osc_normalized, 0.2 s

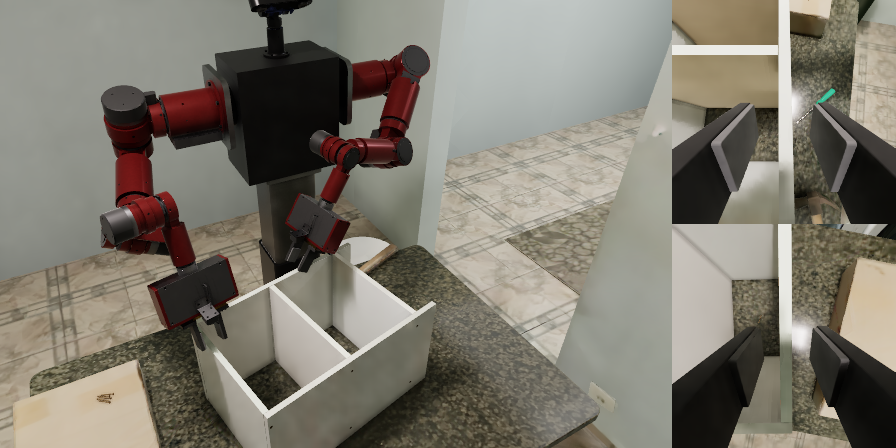R 544 -388 284, 33 7 -94, 21 -98 0, 36. L 398 -134 278, 12 -55 -82, -98 -21 0, 39. Camera 1285 -494 1039, -73 38 -56, 46 89 0

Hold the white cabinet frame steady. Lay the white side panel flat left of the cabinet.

[0.006, 0.005, -0.044, 0.000, -0.004, -0.001, 0.08, 0.000, -0.005, -0.048, 0.000, 0.000, 0.000, 0.05]
